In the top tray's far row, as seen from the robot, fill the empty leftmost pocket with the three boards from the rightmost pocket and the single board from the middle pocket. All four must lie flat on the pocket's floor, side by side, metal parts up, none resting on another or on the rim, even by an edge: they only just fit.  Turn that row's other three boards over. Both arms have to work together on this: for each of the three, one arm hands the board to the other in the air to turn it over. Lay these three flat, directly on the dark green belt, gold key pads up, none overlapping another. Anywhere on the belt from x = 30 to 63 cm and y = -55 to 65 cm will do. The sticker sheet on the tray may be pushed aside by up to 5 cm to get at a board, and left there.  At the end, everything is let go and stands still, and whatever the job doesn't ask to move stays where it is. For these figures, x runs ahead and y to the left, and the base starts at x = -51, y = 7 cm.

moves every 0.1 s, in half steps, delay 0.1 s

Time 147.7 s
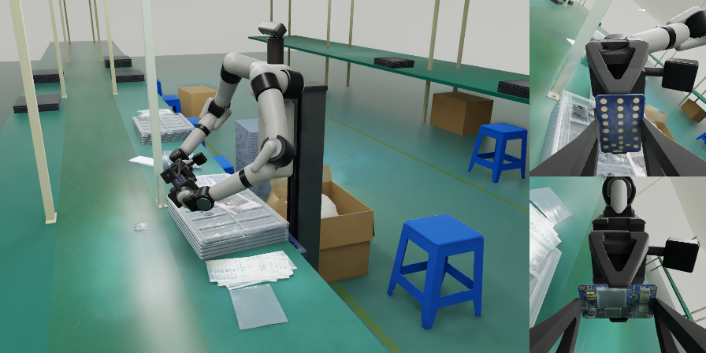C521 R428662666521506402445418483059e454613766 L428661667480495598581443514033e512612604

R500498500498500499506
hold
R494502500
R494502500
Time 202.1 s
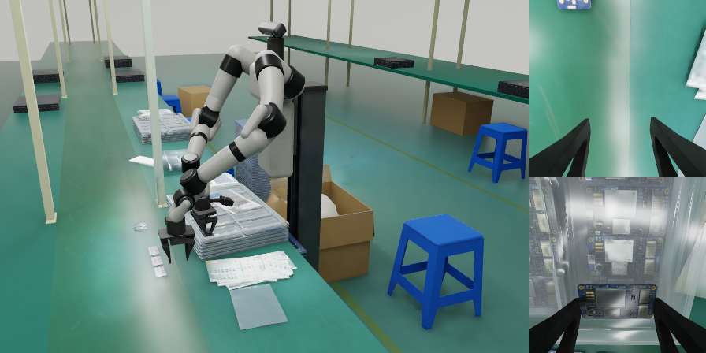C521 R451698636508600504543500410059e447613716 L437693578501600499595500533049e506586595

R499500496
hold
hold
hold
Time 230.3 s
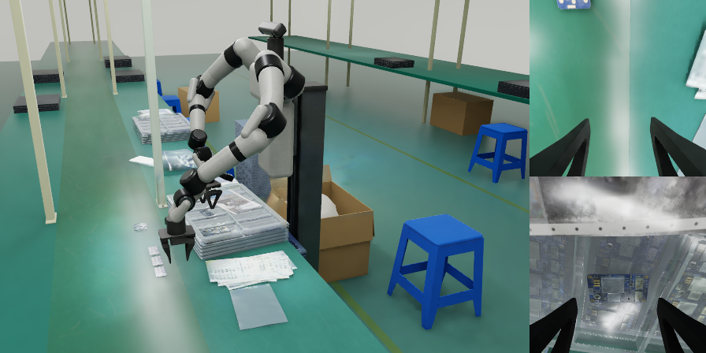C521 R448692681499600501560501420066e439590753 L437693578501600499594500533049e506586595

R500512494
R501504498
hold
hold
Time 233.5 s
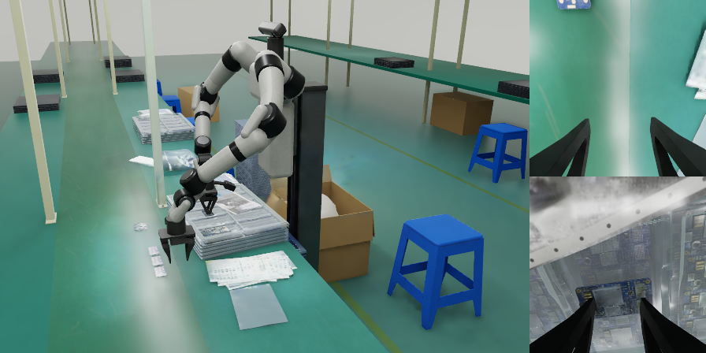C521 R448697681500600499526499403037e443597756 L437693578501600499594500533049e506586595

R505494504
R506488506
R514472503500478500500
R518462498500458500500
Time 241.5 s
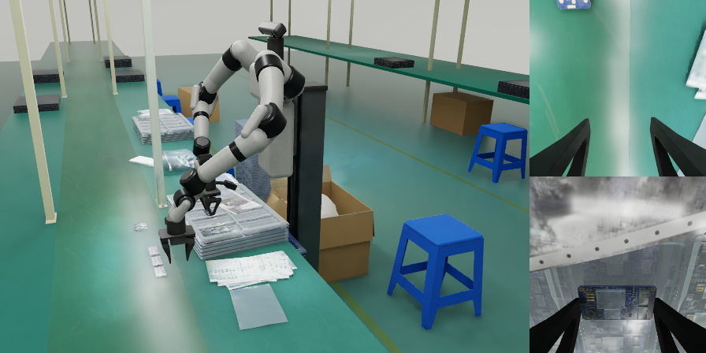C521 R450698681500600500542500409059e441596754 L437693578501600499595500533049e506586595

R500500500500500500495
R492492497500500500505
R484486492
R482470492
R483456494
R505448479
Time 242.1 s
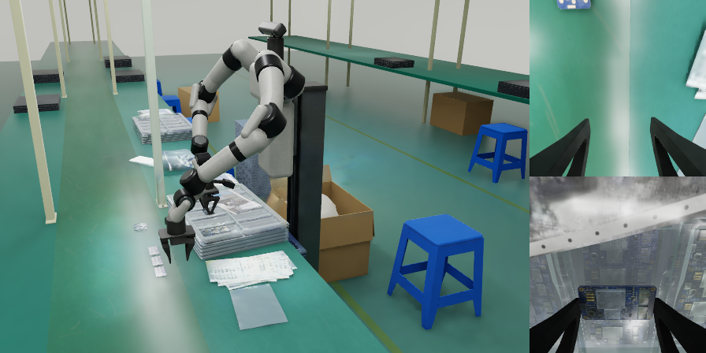C521 R448695680501600500542500409059e441595754 L437693578501600499595500533049e506586595

R522448467
R554464442
R576480420
R598490411499496497500
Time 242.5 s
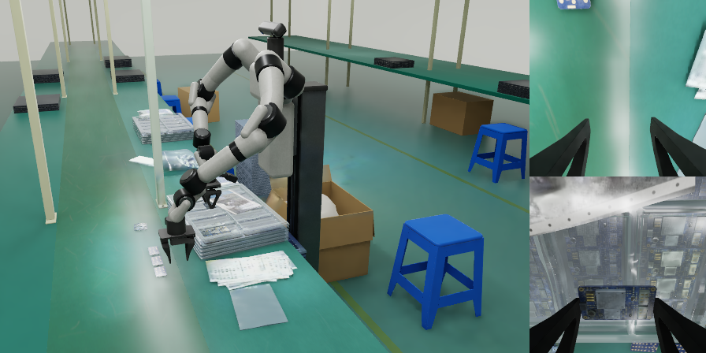C521 R452687672498600501541501409059e440595750 L437693578501600499595500533049e506586595

R606494412
R589496419
R575498430
R558504448
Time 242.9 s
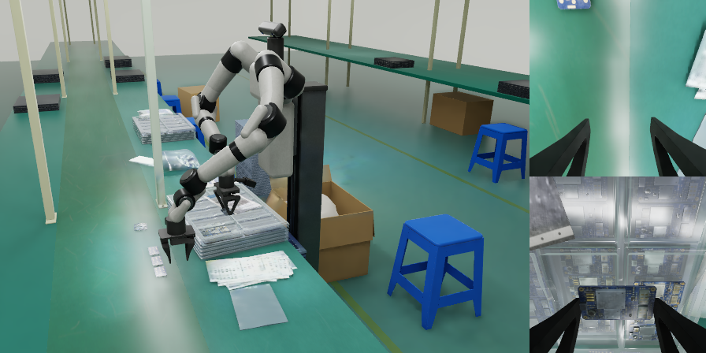C521 R470686655500600500542500409059e442605737 L437693578501600499595500533049e506586595

R544508458
R519522475e507508462
R505532485e504502470
R496530492
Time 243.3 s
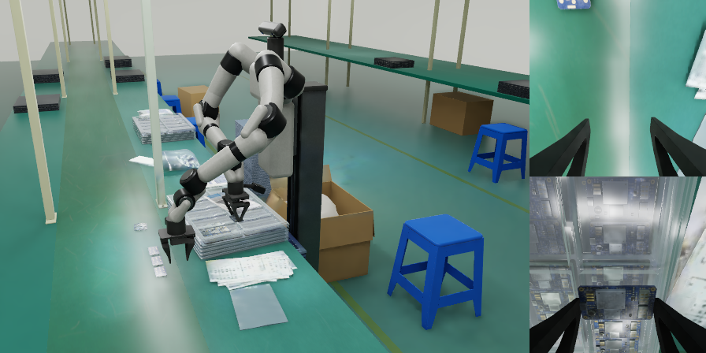C521 R477690647500600500543500410059e445610729 L437693578501600499595500533049e506586595

R493522496
R499516497
R501512498
R499510496
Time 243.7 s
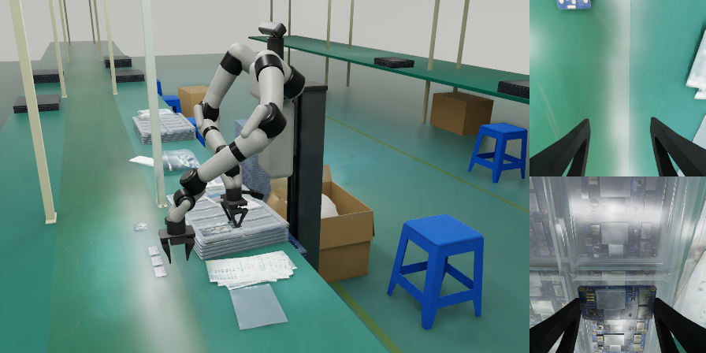C521 R475695647500600501542500409059e446611726 L437693578501600499595500533049e506586595

R498510495
R499506497
hold
hold
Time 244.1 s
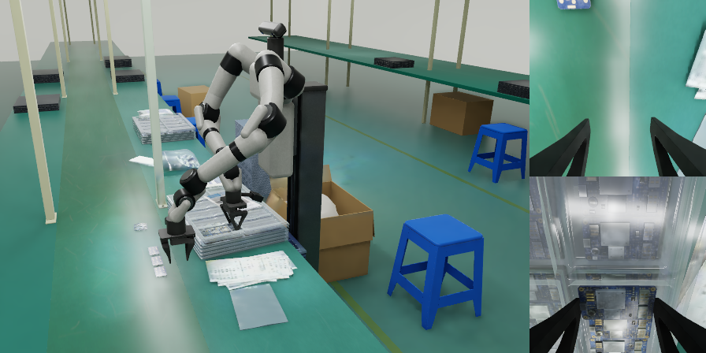C521 R475696646500600501543501410059e446611726 L437693578501600499595500533049e506586595

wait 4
R501502498
R499508497
R500510500
R499512502
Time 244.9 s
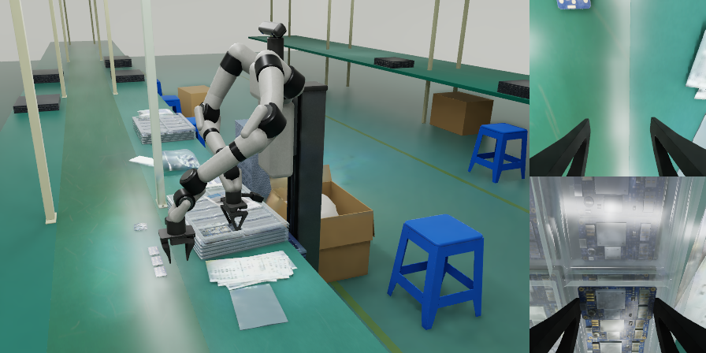C521 R475697646500600500543500410059e446611726 L437693578501600499595500533049e506586595

R499506502
R499504502
hold
hold
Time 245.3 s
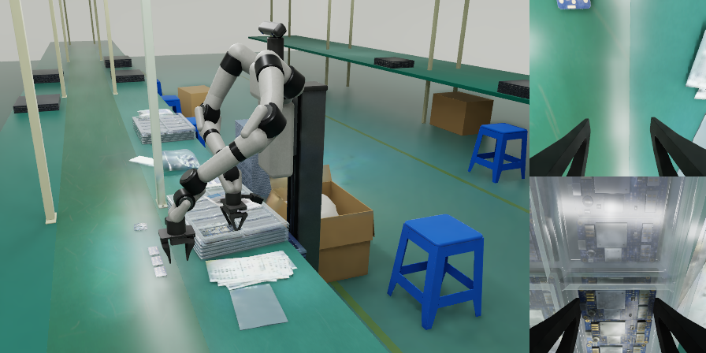C521 R475698646500600500543500410059e447612725 L437693578501600499595500533049e506586595

R499500502500500500514
R499500502500500500505
hold
hold
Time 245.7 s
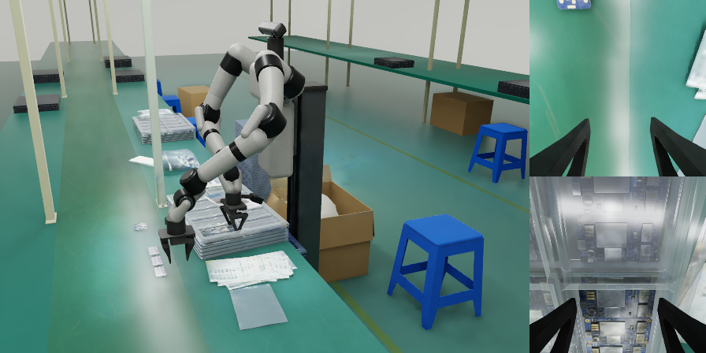C521 R475698646500600500543500410066e447612725 L437693578501600499595500533049e506586595

hold
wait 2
R492494497
R486488493
R480474491
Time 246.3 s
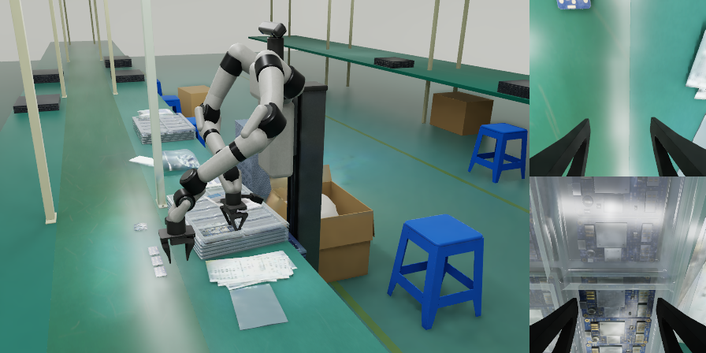C521 R475697646500600500543500410064e446611725 L437693578501600499595500533049e506586595

R483464494
R479448495
R467440497
R448448493
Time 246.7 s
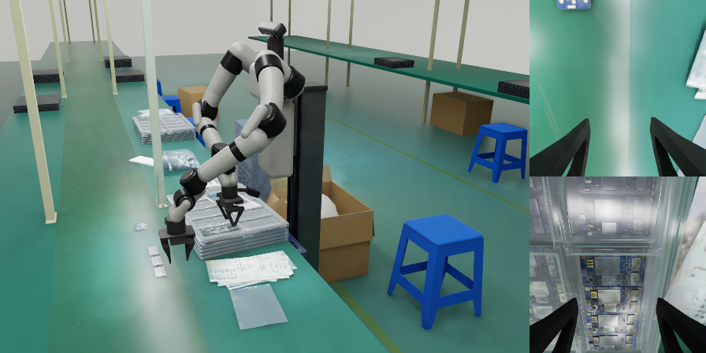C521 R471689643501600499543499410064e444608726 L437693578501600499595500533049e506586595

R440464490
R451480496
R463490502
R484496505
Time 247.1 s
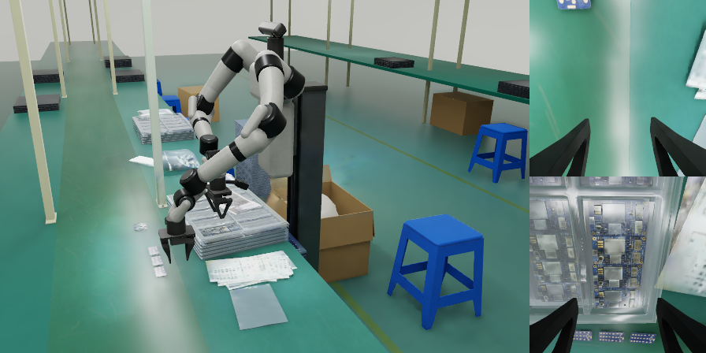C521 R462682641501600498543498410064e440603726 L437693578501600499595500533049e506586595

R490498505e495488496
R496500507
R497502503
R503504503
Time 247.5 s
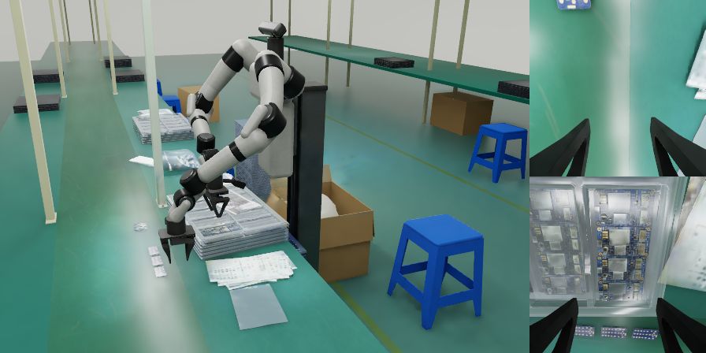C521 R460681641500600499543499410064e440601726 L437693578501600499595500533049e506586595

R501504504
R501502503
hold
hold
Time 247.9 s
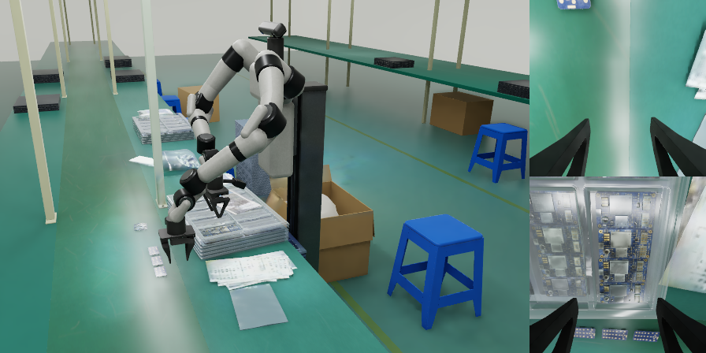C521 R460682641500600500543499410064e440601726 L437693578501600499595500533049e506586595

hold
hold
hold
hold
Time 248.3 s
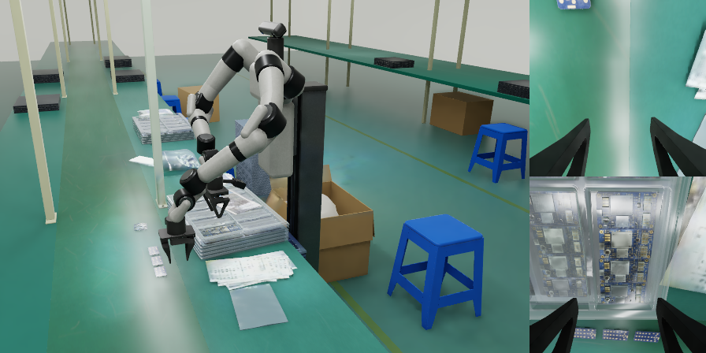C521 R460682641500600500543500410064e440601726 L437693578501600499595500533049e506586595

hold
hold
hold
hold
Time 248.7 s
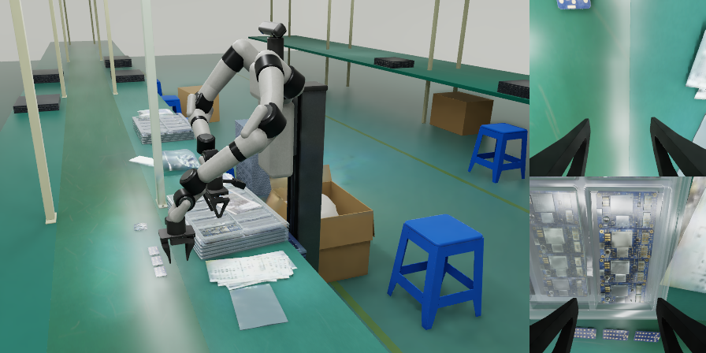C521 R460682641500600500543500410064e440601726 L437693578501600499595500533049e506586595

hold
hold
hold
hold
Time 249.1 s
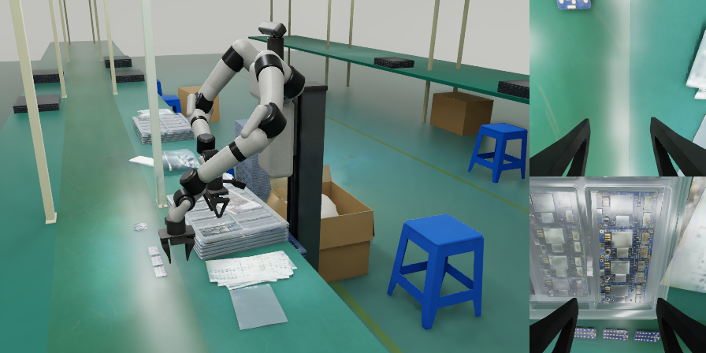C521 R460682641500600500543500410064e440601726 L437693578501600499595500533049e506586595

done
